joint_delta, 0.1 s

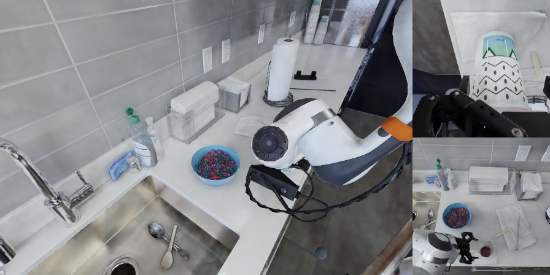R joints -8 6 33 -147 -66 125 146, 429 39 91, 26 -66 -71, 93 36 1, 88. Camera 156 507 584, 67 -39 -63, -53 -85 -4

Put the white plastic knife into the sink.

R492448500523587524369501
